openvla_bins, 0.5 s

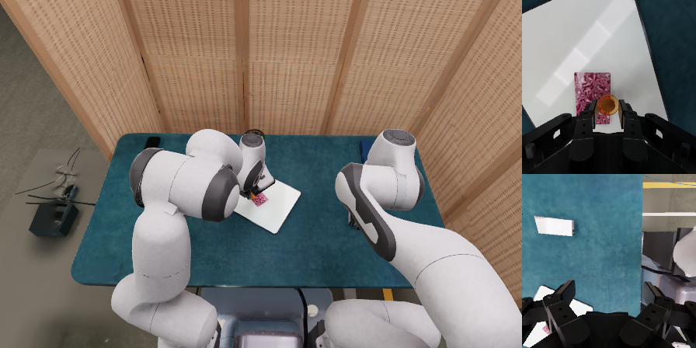R 292 122 952, -4 62 78, -5 78 -62, 85. L -35 78 1260, -2 56 83, -79 50 -36, 27. Camera 1136, 3 -57 -82

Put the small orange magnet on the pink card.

128 128 128 128 128 128 255 131 132 138 128 128 128 1
